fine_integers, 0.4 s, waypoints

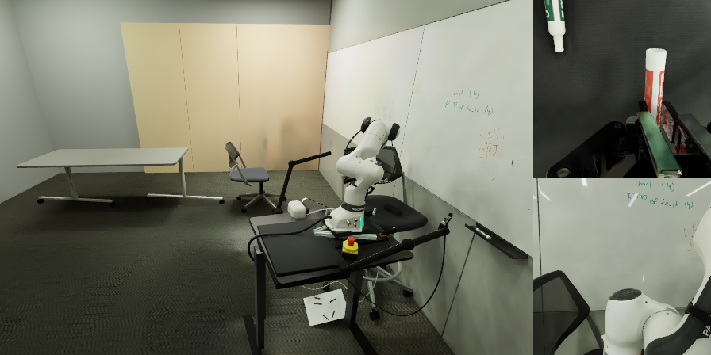R 375 448 -50, 0 0 -100, -74 67 0, 15. Camera -825 -1224 824, 23 91 -35, 97 -24 0
37490,44770,-4971,12651,-28711,-18,1495

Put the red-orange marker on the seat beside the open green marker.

37491,44946,-6637,12612,-28616,26,33
